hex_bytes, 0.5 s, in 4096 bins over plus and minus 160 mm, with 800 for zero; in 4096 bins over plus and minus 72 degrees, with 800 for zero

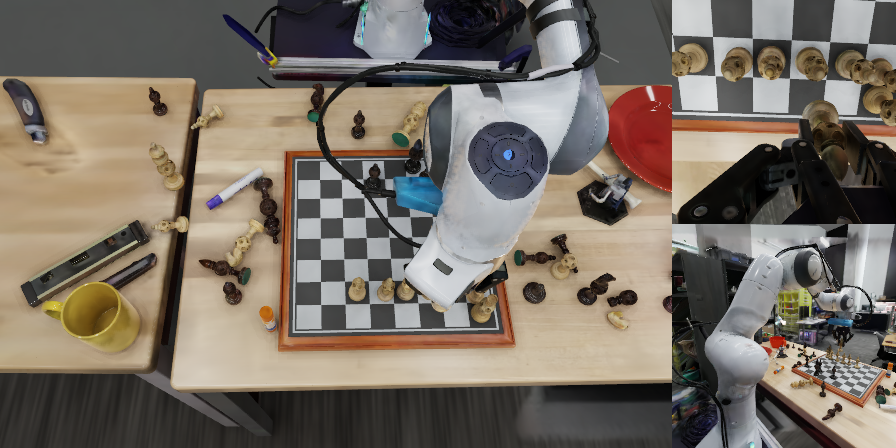R 163 722 251, 3 100 -1, 100 -3 4, 25. Camera 844, 1 89 45, 100 -1 0

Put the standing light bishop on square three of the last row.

8058098027FA7FB800FFF
